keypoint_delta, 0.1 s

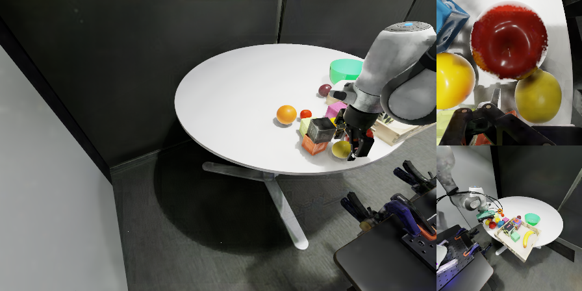R 346 502 445, 0 100 0, 2 0 -100, 88. Camera 529, -6 71 70, 100 8 0

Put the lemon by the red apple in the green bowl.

R500500500501501495500500504
